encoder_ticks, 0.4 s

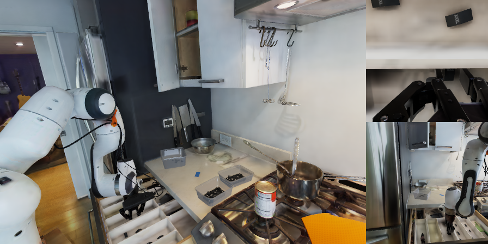R joints 15 46 2 -131 -24 177 -32, 432 165 -135, -1 0 -100, -94 33 1, 30. Camera 6 -579 580, 75 62 -25, 62 -78 -9
2215,2571,2066,559,1775,4061,1683,30

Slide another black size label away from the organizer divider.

2224,2575,2058,556,1772,4078,1689,29
